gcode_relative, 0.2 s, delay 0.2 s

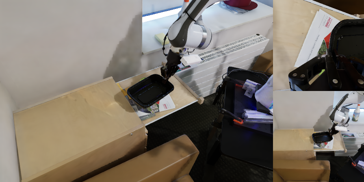R 500 51 77, 17 31 -94, 44 83 35, 11. Camera 376 780 762, 25 -64 -72, -93 -36 0

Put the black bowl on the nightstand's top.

G91 G1 X31.0 Y41.6 Z-1.1 A-0.1 B0.0 C-2.6 S0.0
